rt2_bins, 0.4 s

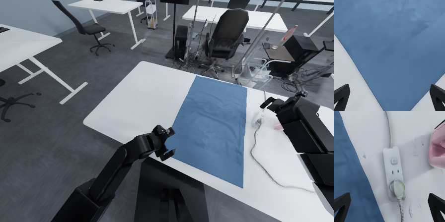R 477 -553 133, 33 -37 -87, -76 -65 0, 98. L 330 21 109, 31 -61 -73, -89 -45 0, 100. Base. Camera 217 26 590, 51 1 -86, 1 -100 -1

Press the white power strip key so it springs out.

1 128 128 128 128 128 128 0 128 128 128 128 128 128 0 128 128 128
